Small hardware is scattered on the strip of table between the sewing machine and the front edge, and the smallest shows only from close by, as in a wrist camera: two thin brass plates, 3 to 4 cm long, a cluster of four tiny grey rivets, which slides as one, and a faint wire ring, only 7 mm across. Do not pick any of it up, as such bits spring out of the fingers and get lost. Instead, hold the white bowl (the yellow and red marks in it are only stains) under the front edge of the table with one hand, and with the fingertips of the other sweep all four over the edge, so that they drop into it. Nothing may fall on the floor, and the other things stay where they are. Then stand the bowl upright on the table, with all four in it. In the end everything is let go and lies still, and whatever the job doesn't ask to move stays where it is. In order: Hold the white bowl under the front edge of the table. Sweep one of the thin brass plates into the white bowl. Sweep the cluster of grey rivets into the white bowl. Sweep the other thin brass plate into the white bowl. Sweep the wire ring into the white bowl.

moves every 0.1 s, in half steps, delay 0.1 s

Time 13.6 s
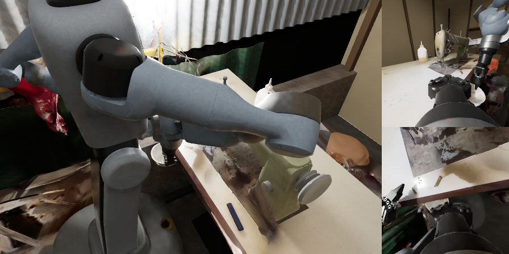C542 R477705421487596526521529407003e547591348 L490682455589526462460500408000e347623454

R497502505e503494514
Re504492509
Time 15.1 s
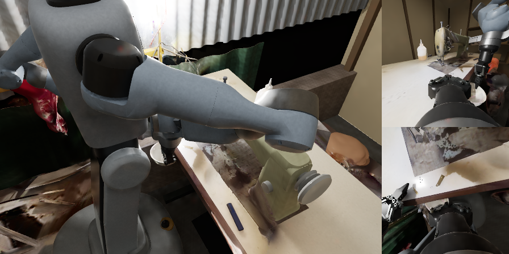C542 R476705422487596526521528407003e547591351 L490685455589526462460500408000e348625454

L500512500
L502506500
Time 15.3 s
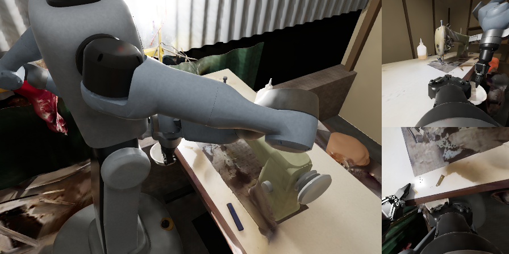C542 R476705422487596526521528407003e547591351 L490687455589526462460500408000e348626454

hold
hold
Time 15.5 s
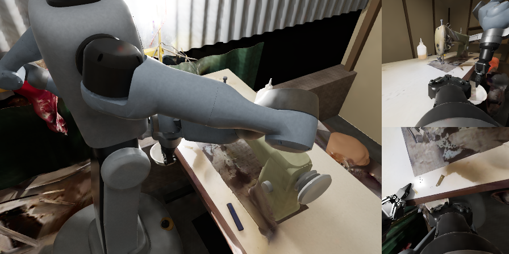C542 R476705422487596526521528407003e547591351 L490687455589526462460500408000e348626454

hold
L500502490500502500500
L498502482500504500500
L492500473500508500500
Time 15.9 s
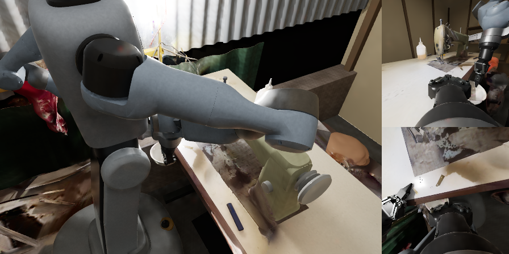C542 R476705422487596526521528407003e547591351 L490687454588526461459500409000e348626454

L485500466500510500500
L482500463500510500500
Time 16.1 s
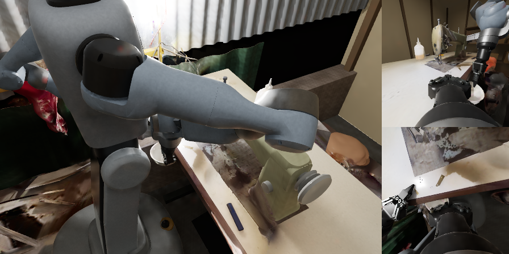C542 R476705422487596526521528407003e547591351 L489687451587526459457500410000e348626454

L480500463500510500500
L480500465500510500500
